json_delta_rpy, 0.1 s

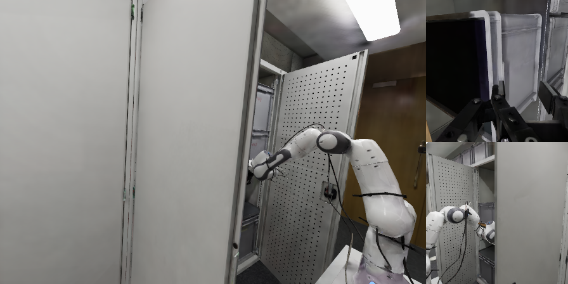R 763 16 434, 63 1 -78, -78 3 -63, 46. Camera -48 903 832, 80 -59 -9, -58 -81 9

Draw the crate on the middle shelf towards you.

{"arm": {"position": {"x": 3.7, "y": -1.5, "z": -1.8}, "rotation": {"roll": -0.2, "pitch": -0.2, "yaw": 0.1}}}
